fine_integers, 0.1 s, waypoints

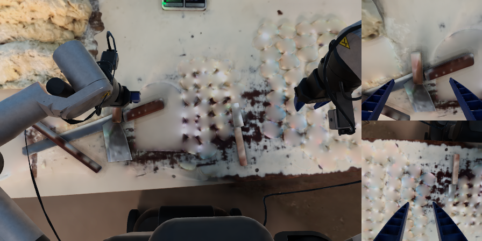R 355 -325 202, -19 -2 -98, -9 100 -1, 43. L 412 189 93, 8 -1 -100, -5 -100 0, 102. Camera 188 4 892, 20 -1 -98, -3 -100 0
35500,-32485,20174,1379,-29449,217,4276,41181,18857,9304,31347,-781,1273,10220

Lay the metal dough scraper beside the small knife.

35517,-32462,20176,1416,-29464,198,4326,41491,19660,9506,31547,-386,1363,10220
